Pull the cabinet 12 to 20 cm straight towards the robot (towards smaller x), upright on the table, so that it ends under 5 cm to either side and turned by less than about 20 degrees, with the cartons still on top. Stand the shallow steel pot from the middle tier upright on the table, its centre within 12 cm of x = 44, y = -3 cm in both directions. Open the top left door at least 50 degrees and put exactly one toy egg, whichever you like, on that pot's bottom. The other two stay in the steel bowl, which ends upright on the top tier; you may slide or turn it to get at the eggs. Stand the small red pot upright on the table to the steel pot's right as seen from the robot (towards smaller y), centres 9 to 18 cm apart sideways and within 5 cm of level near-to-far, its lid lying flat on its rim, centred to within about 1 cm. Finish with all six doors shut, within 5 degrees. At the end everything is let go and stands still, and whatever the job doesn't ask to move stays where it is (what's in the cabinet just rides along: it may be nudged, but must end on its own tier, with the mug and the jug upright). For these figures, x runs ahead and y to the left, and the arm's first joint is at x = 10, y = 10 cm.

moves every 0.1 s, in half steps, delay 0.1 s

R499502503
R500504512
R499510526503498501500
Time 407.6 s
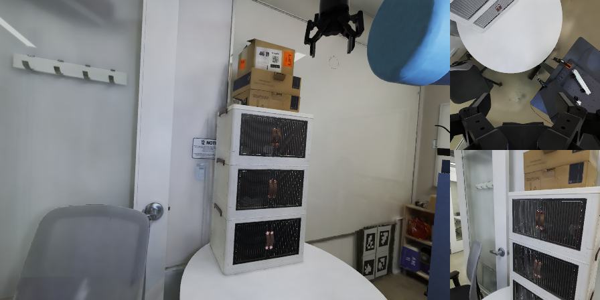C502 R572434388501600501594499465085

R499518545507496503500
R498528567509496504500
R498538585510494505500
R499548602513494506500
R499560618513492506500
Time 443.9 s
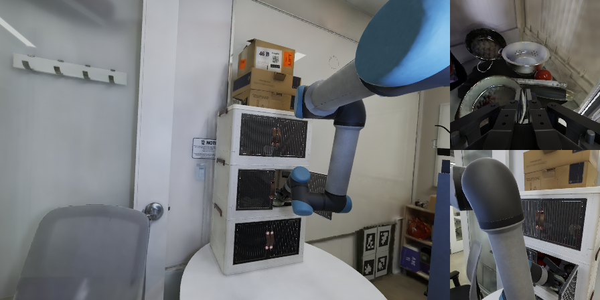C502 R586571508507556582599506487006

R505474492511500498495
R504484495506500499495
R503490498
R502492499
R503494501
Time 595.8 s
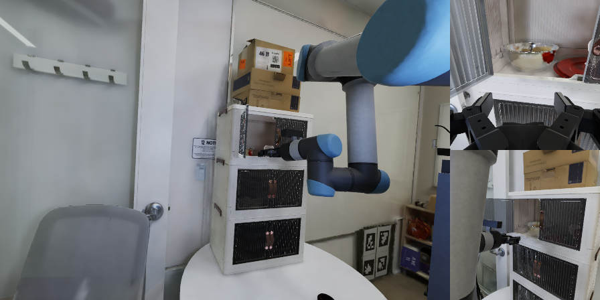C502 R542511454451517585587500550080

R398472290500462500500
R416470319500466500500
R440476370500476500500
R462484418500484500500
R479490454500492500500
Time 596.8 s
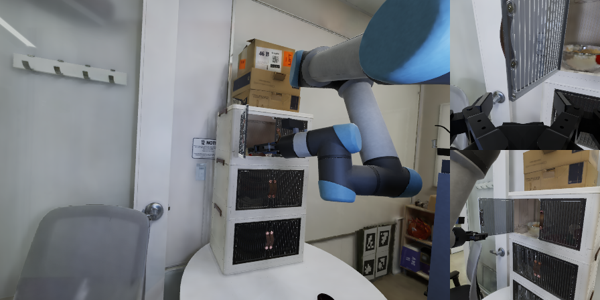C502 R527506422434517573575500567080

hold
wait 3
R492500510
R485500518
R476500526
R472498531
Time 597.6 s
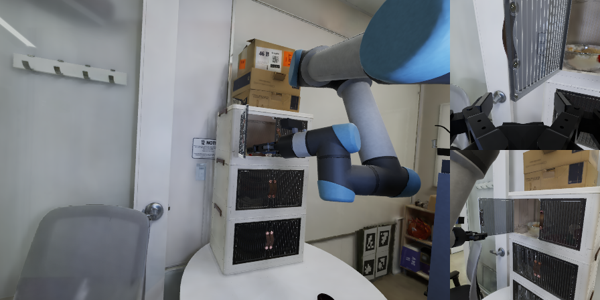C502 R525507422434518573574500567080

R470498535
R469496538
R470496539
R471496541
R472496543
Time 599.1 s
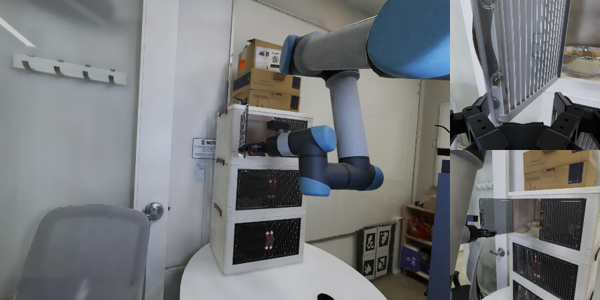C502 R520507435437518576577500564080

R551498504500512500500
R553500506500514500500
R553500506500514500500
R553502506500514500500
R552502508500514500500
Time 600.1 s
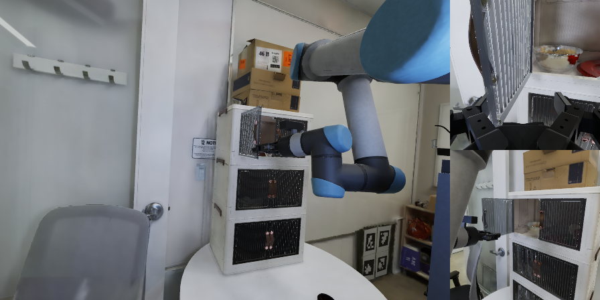C502 R535506437447517583584500554080

R551502514500514500500
R550502516500514500500
R550502516498514501500
R551502518498514501500
R549502519498514501500
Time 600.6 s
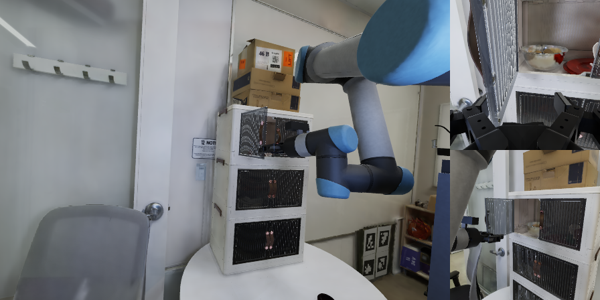C502 R542506439452517586587500549080

R550500521500514500500
R548500522500516500500
R548500525500516500500
R547500527500516500500
R545500531500516500500
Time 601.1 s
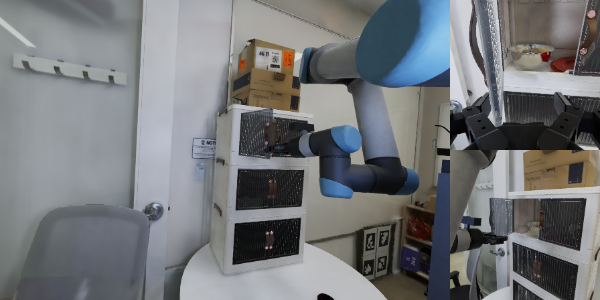C502 R548506441458518589590500543080

R544500534500516500500
R542498535500516500500
R542498538501514502500
R538496540501512502500
R537496541501512502500
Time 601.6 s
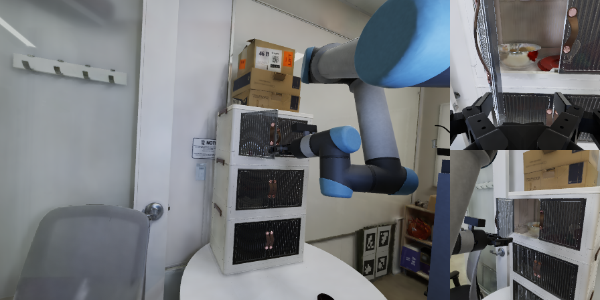C502 R554507446465518592593500536080

R536496544502510499500
R534494545502508499500
R531494547
R529494548
R526494547
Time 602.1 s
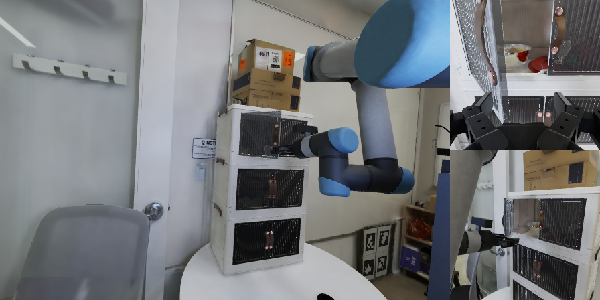C502 R558507451469518593595500532080

R525494548
R523494549
R523494549
R521494550
R518494550
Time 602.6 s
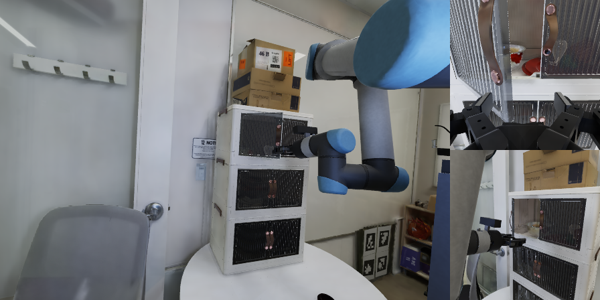C502 R562507458469518593595500531080

R517494551
R515494552
R513494553
R511494552
R509492553
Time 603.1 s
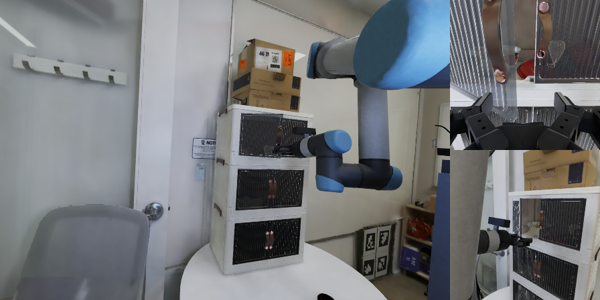C502 R563508465469518593595500531080

R508492551
R506492552
R503492552
R502492541
R500492538
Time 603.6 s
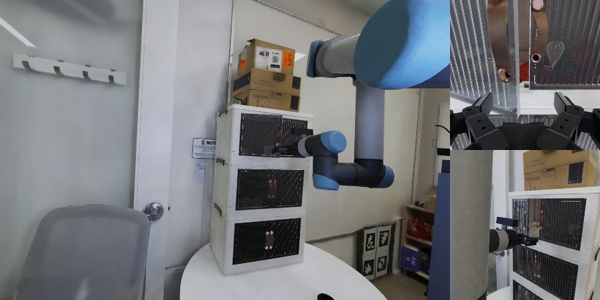C502 R564508472469518593595500531080

R499492536
R497494534
R496494535
R496492533
R495492531
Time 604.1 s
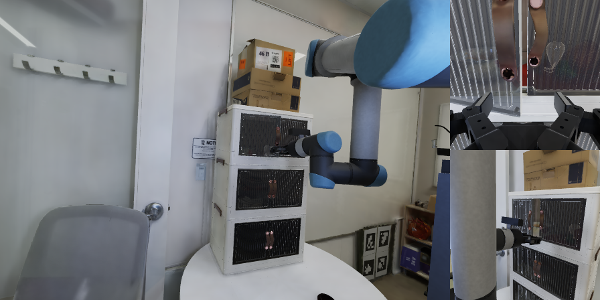C502 R564508477469518593595500531080

R496494528
R498492527
R498492524
R499494522
R498494520
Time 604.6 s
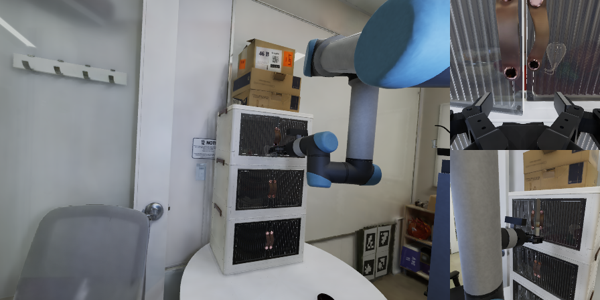C502 R563508480469518593595500531080

R500494519
R499494517
R500494516
R499494514
R499494514
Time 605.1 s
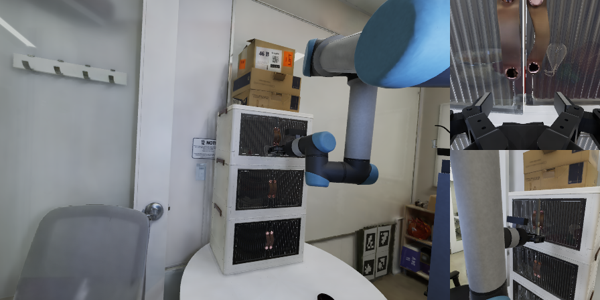C502 R562507483469518593595500531080

R500494512
R500494512
R500494512
R500494512
R500496512
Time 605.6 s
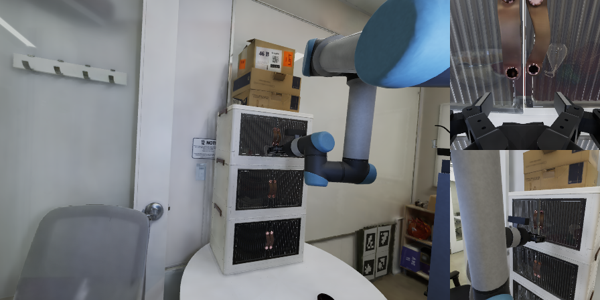C502 R562507484469518593595500531080

R501496513
R501496513
R500496512
R500496512
R501496509
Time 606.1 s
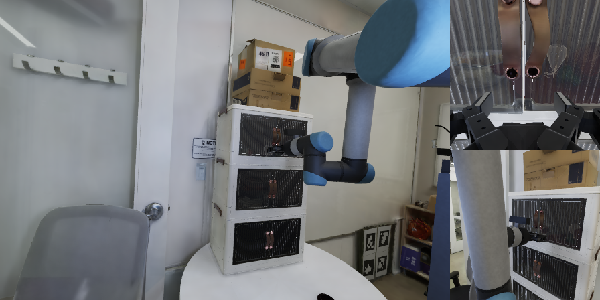C502 R562507485469518594595500531080

R501498506
R500498504
R502498503
R502498503
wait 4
R517592466480502494500
R544754387444502480500
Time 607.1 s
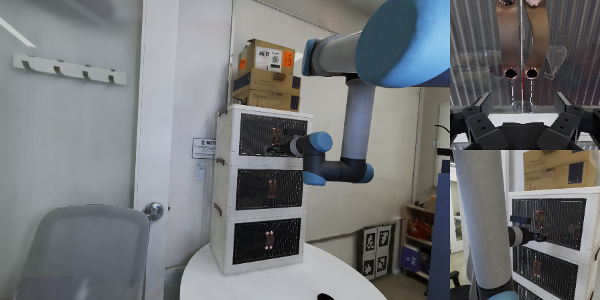C502 R562507486470518594595500531080

R543748390445502482500
R536710401453500484500
R532712380449498486500
R522650409463498490500
R514610431473498493500
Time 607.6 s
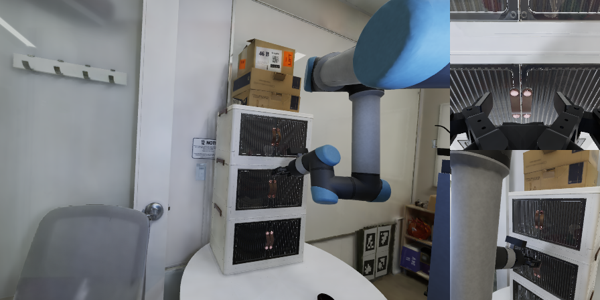C502 R567537473473541587595499530080

R508568455484498496500
R503538475492500498500
R502520485
R501512490
R500506493
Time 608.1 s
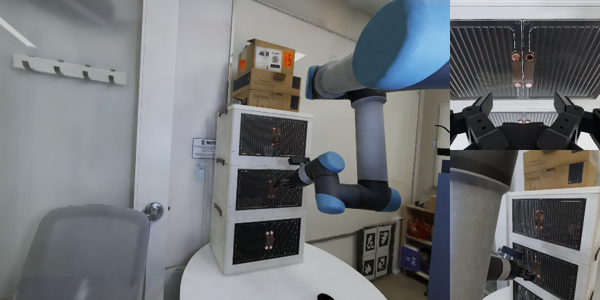C502 R568548466473550583595500531080

R501504497
R502500499
hold
hold
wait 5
R496502509500500500480
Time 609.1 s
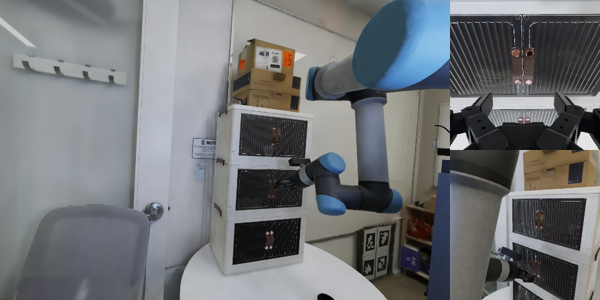C502 R569549465473550582595500531080

R494508520500500500480
R491512527500500500480
R488516533
R486520534500500500492
R484522535
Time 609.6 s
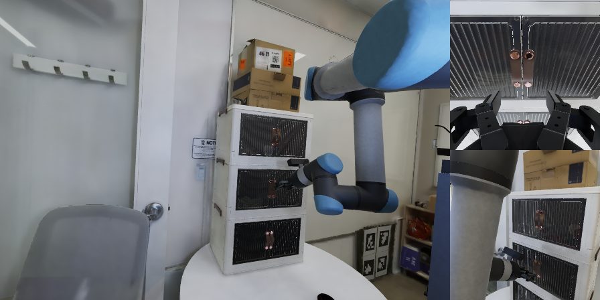C502 R568550468474550583595500531060

R484522535
R486522534
R488520526
R488518523
R490518522
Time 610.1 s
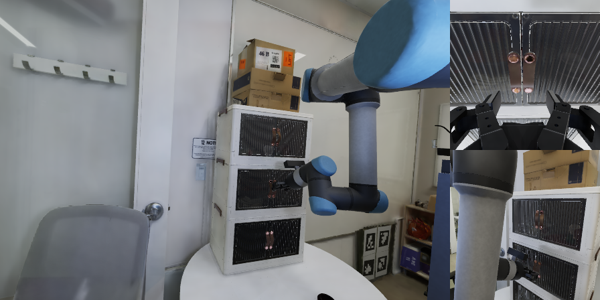C502 R566552474474549583595500531060

R489518521
R490516515
R490514515
R490512515
R490512515
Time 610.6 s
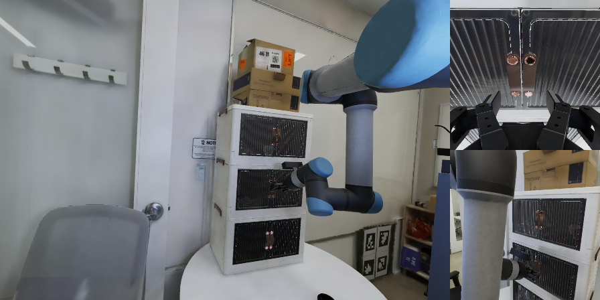C502 R566554477474549583595500531060

R490512515
R493510511
R492510510
R492508510
R492506510
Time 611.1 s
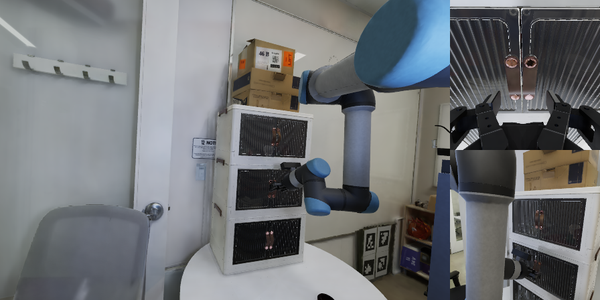C502 R565554479474549583595500531060

R494506509
R494506509
R494506509
R494506506
R494504506
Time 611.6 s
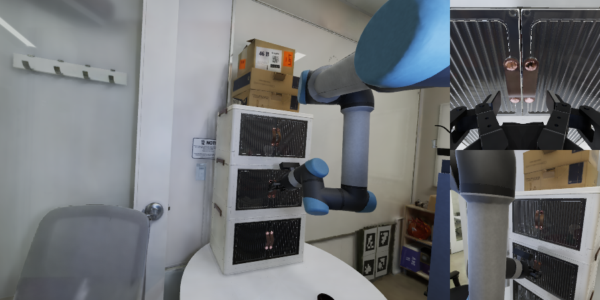C502 R564555481474550583595500531060

R494504506
R494504506
R494504506
R494504509
R494504509
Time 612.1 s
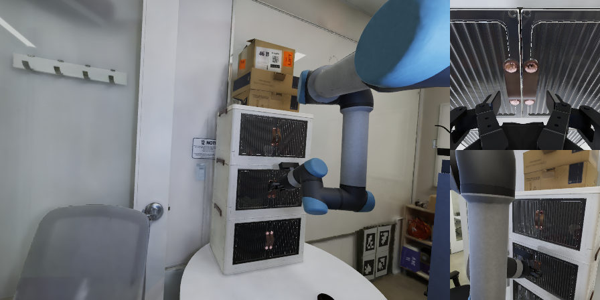C502 R564555482474550583595500531060

R494504506
R494504506
R494502506
R495504503
R495504503
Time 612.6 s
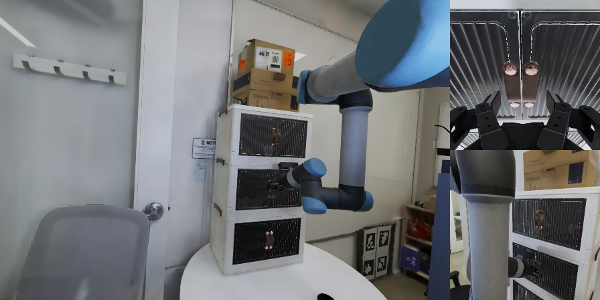C502 R564555483474550583595500531060

R495502503
R497502502498500501460
R496502500498500501460
R496502500498500501460
hold
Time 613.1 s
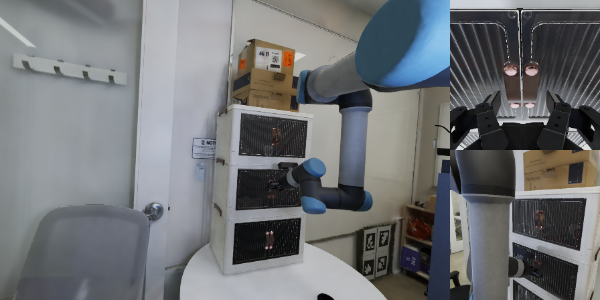C502 R563555483474550583595500530054

R497500502500500500460
R497496495500500500461
R497496495500500500461
R497496495500500500461
R497496495
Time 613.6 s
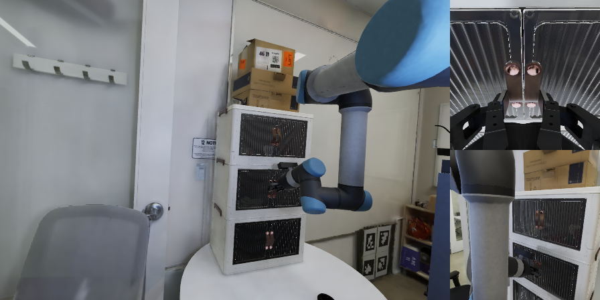C502 R563555483474550582595500530040

R498496497
R496496498
R496496498
R496496498
R496496498
R496496498
R496496498
R496496498
R496496498
R496496498
R497496499
R497496499
R497496499
R496496498
R496496498
R497496499
R499496494
R500496488
R501496483
R503496477
R504494476
R503494475
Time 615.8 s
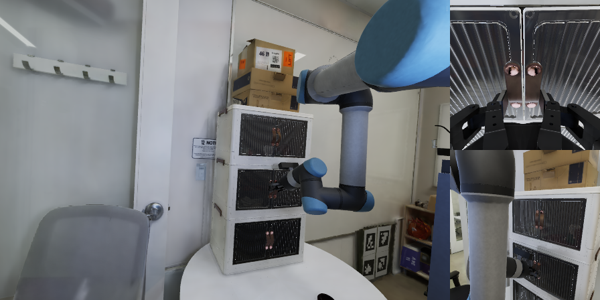C502 R564555481474550582595500530041

R503494475
R503494475
R503494475503498501460
R505494474503498501460
R505494474503498501460
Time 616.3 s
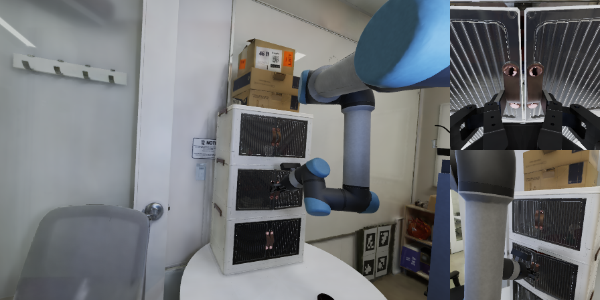C502 R565555478474551582595500530046

R508494474
R508494474
R508494474
R508494474
R508494474
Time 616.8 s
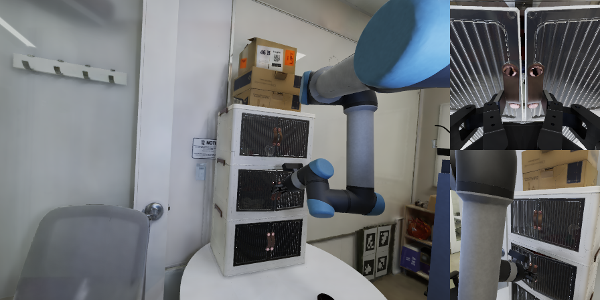C502 R565555474473551582595500531047

R510494475
R510492475
R510492475
R510494475
R510494475
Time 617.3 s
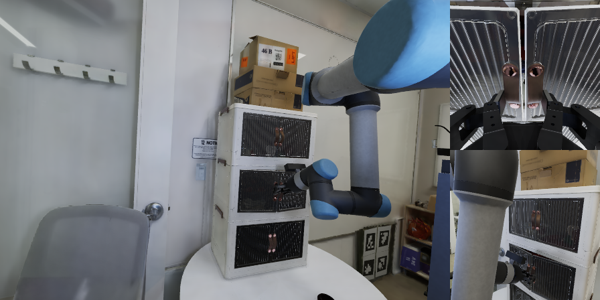C502 R567555470473551582595500531047

R510492475
R510492475
R510492475
R509494476
R509494476
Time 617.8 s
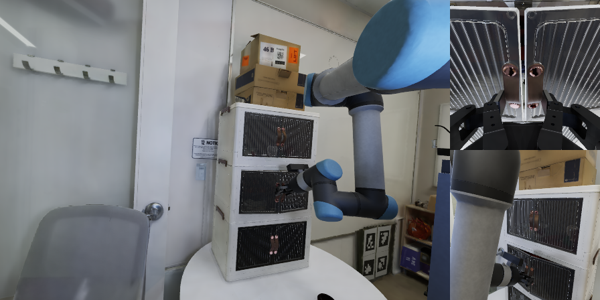C502 R568555467473551582595500531047

R509494476502502499490
R509494476
R510494475
R510494475
R510494475
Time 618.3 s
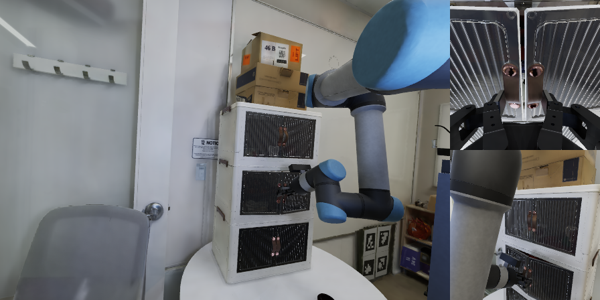C502 R569555463474551582595500530047

R510494475
R510494475
R510494475
R510494475
R510494475
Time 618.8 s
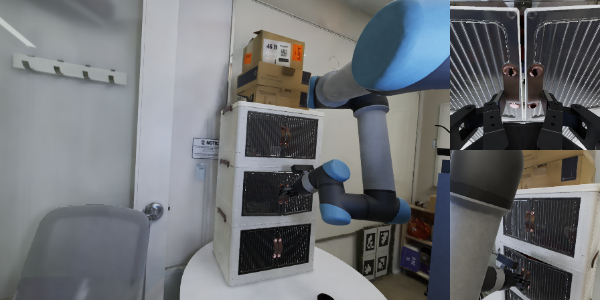C502 R570555460474551582595500530047

R510494475
R510494475
R510494475
R510494475
R510494475
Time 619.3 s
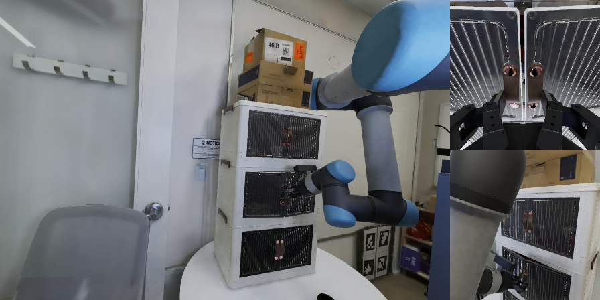C502 R572555457474551582595500530047

R510494475
R510494475
R510494475
R509494473
R509494473
